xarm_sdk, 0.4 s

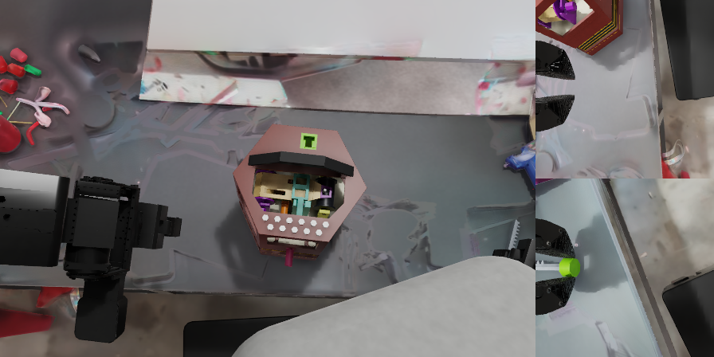R 244 -418 16, 10 -8 -99, 43 90 -3, 24. L 310 214 224, 20 -5 -98, 17 99 -1, 18. Camera 151 56 914, 31 -2 -95, -5 -100 0
right.set_servo_cartesian([244.3, -418.1, 15.7, -178.5, 7.3, 154.6])
right.set_gripper_position(217)
left.set_servo_cartesian([309.9, 214.0, 224.2, -179.4, 11.8, 170.2])
left.set_gripper_position(165)

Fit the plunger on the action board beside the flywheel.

right.set_servo_cartesian([242.7, -417.2, 19.7, -178.4, 5.9, 151.6])
right.set_gripper_position(0)
left.set_servo_cartesian([310.0, 214.0, 224.3, -179.4, 11.8, 170.2])
left.set_gripper_position(163)
